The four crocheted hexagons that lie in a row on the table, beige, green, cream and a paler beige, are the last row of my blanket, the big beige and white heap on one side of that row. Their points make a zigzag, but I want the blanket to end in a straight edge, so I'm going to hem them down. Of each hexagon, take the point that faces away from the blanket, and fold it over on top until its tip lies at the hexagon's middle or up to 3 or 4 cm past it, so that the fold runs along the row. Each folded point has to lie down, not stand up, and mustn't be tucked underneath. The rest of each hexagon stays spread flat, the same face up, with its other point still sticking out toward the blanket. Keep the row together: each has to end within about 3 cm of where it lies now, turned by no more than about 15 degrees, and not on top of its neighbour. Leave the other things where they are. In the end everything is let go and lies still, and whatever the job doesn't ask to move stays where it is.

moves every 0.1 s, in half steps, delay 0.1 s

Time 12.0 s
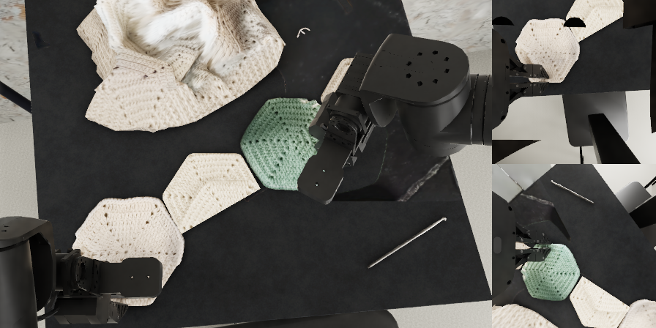C574 R522713311502600499412502548009e595611280 L434712253501600494500494400009e371605232

R506506492498500498492 L494502494498498502492
R504506494 L496502496500500500492
R504506494 L496502498
R504504494 L496502498
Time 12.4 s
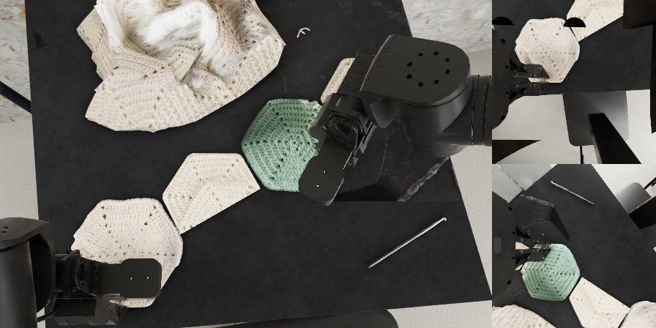C574 R522713311503600499412503548009e596611279 L434712252500600494500494400009e371605232

R504504494 L496502498
R504504494 L496504498
R500500500 L500500500
hold
hold
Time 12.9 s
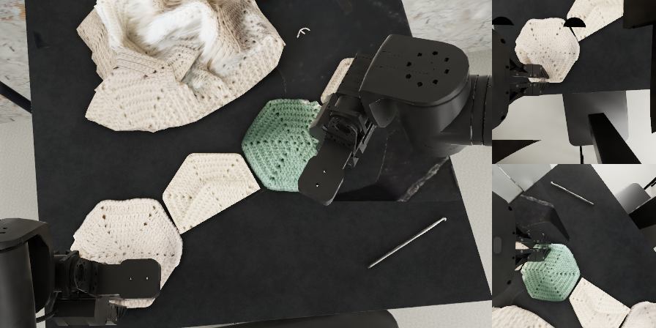C574 R522713310503600499412503548009e595611280 L434712252500600494500494400009e371605232

hold
hold
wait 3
R500492502492500506492 L500490502499500490492
R500482502482502509492 L498478504497498480492
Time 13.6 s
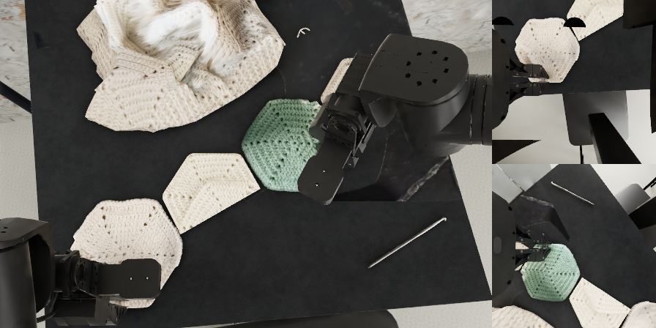C574 R522712310503600497412504548009e595611280 L434712252502600493500493400009e370605229

R499468514469510514492 L488464509496488468492
R495456524461516520492 L487454515496480460492
R492460538465528520492 L481458523500470462492
R490470536467536518492 L478464529502464464492
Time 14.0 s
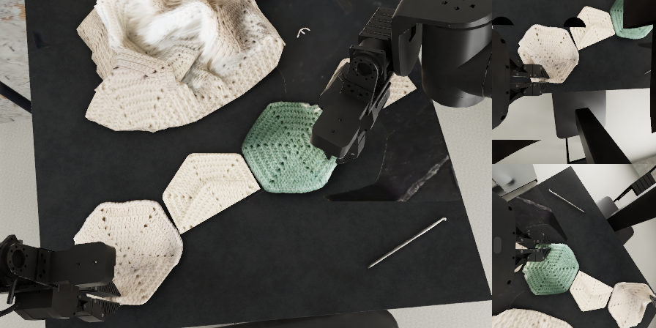C574 R522706311490596473416506554009e594611280 L433705254526596492507489401009e365608205

R490478532475542515492 L478472531501458472492
R490484532483546511492 L478476535503454480492
R489490525492548506492 L480484535501454490492
R489494523496552500492e527506481 L482492531498452496492e507508480
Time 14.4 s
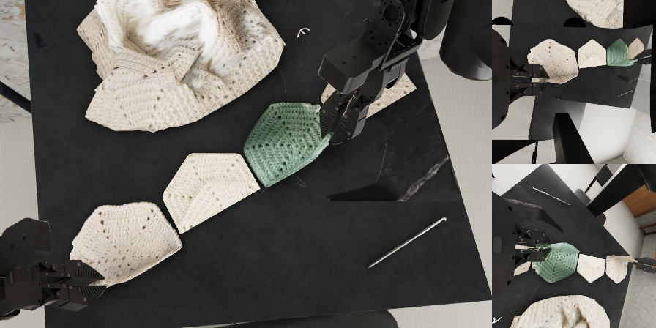C574 R520702317471588464436510576009e594613280 L429700259544590503534486407009e367616186

R483502517501548490492e517504487 L484502533494454506492
R479510517505546484492 L486514529487456511492
R475518515507538474492 L488524533483464519492
R477522515510532466492 L488530529479470523492
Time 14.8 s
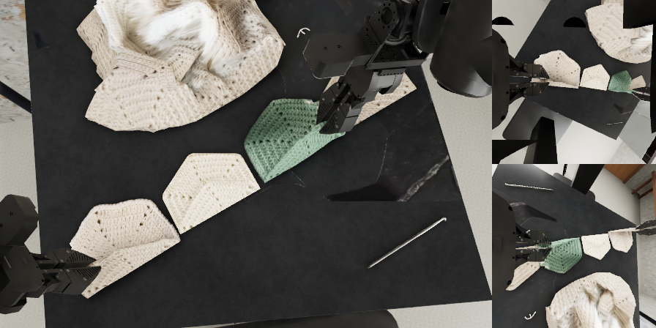C574 R517705322470593478473514595009e595614279 L427703266536593510567482428009e366612194

R482514507507516478492 L483520521485482517492
R488514499503506484492 L481520513487490513492
R496520504503510480492 L490526509483490513492
R496516504503506486492 L492520504490496509492
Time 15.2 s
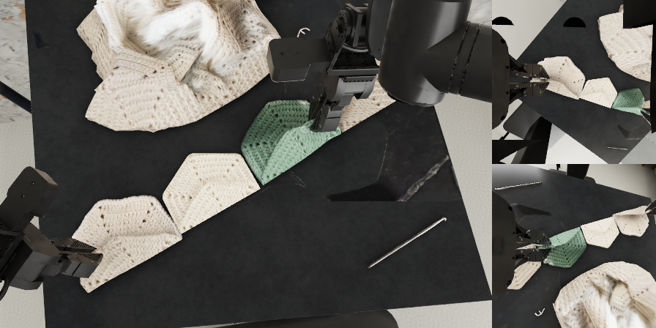C574 R514707324482597484484513598009e588613283 L425706270526596504575482437009e365601211

R500508500 L494510498
R504502500 L498502496
L500502496
L500502496
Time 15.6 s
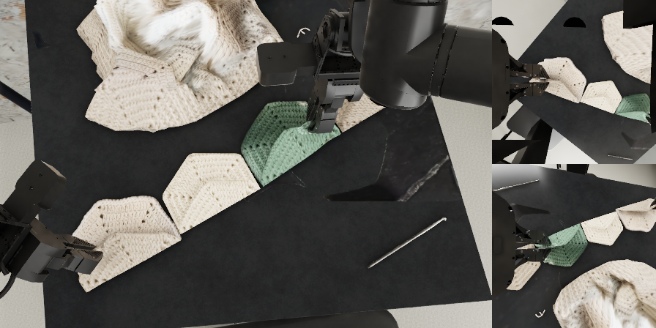C574 R514709324485598485486513598009e585614285 L424708270523597502576483438009e366597218

L500500496
hold
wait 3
R500498500500500500524 L500498500500500500524
R500496500500500500524 L500496500500500500524
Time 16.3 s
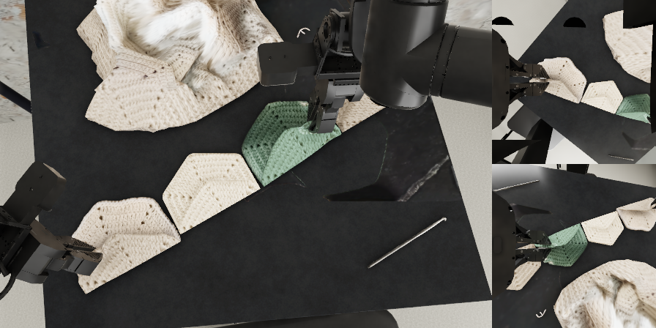C574 R514709324485598485486513598011e585613285 L424708270523597502576483438010e366597217

R498488500500500500520 L502488500500500500520
R498480500500500500508 L502480502500500500508
R502452496500500502531 L495454510500500500531
R508430492500500502530 L491430514502500500530
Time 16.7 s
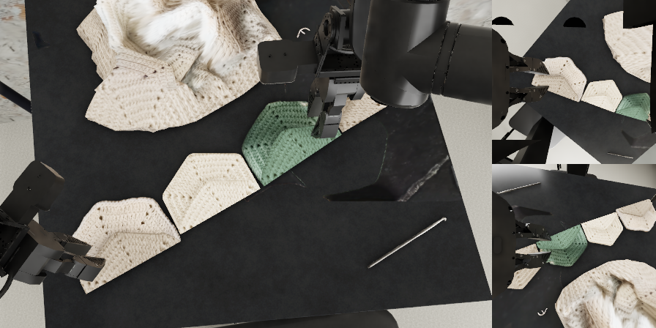C574 R515706323486598485486513598035e586612284 L424705269523597500576482438034e366596216

R521410485502500502540 L482410529504500500540
R531400476500500500536 L474400537502500500537
R535408472500498500540 L468410546504500500540
R535422474502498502533e550474470 L466422544504500502534e502484500
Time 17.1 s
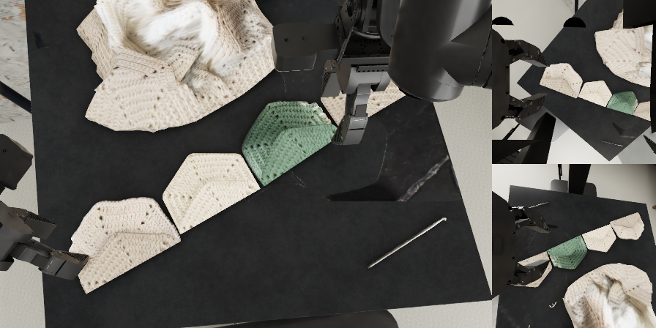C574 R521687318486598484486514598087e594604281 L419686274524597500576481438086e366593213

R521456483502500502521e531492480 L477456527504498502522
R504484496502500502510 L493486516504498500511
hold
hold
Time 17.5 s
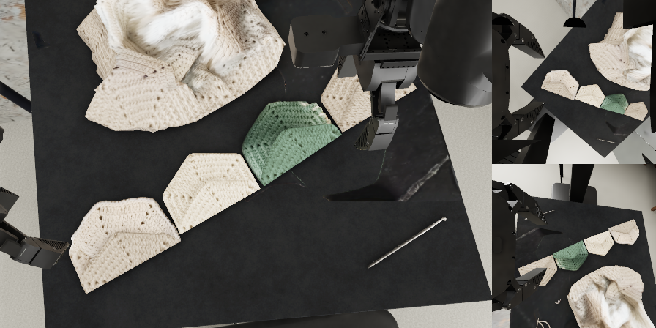C574 R525681316486598485486513598109e599601278 L417680277523597501576483438108e366592213

hold
hold
hold
hold
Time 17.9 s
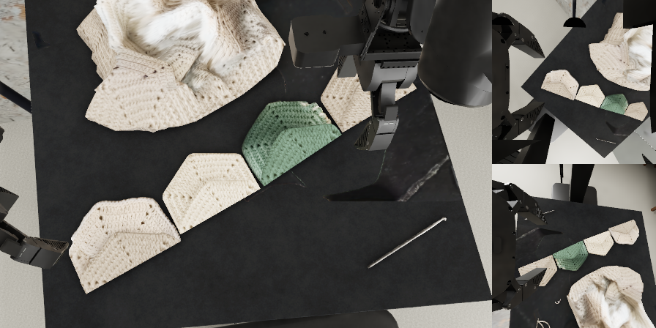C574 R524681316485598485486513598109e599601278 L417680277523597502577483438108e366592213

hold
hold
hold
hold
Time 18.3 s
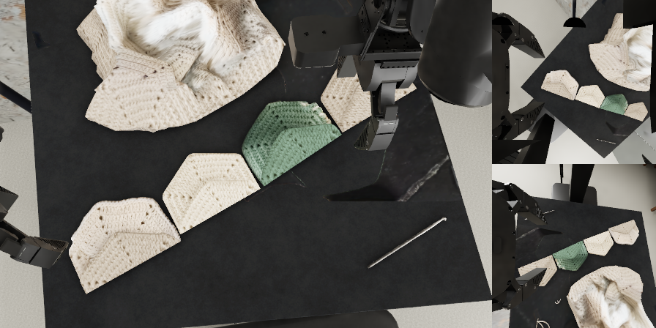C574 R524681316485598485486513598109e599601278 L417680277523597502577483438108e366592213

hold
hold
hold
hold
